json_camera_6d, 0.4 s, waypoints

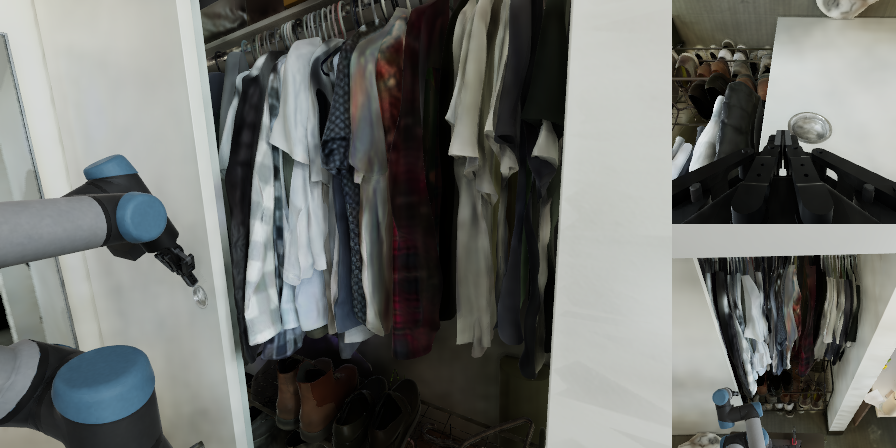R -340 127 757, 30 80 52, -82 -5 56, 1. Camera 494, -6 -98 -18
{"arm": {"position": [-0.340, 0.127, 0.757], "rotation": [-0.481, 0.594, -0.645, -0.824, -0.055, 0.564], "gripper": 0.001}}

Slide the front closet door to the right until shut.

{"arm": {"position": [-0.350, 0.177, 0.798], "rotation": [-0.501, 0.536, -0.680, -0.823, -0.052, 0.565], "gripper": 0.000}}
